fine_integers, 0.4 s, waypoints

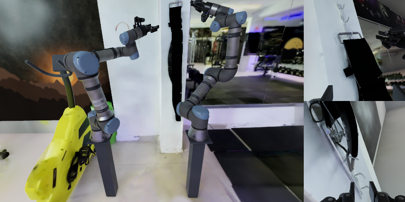R 426 -374 1644, 43 81 39, -89 31 34, 26. L 317 -66 1478, 63 -70 34, -65 -72 -25, 88. Camera -843 -76 1275, 93 5 -35, 4 -100 -4
42629,-37405,164440,-4377,11849,12769,2577,31686,-6637,147797,13488,-8277,21642,8760

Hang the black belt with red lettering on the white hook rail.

42481,-37410,164388,-4389,11856,12762,2589,31665,-6636,147786,13487,-8276,21650,8760
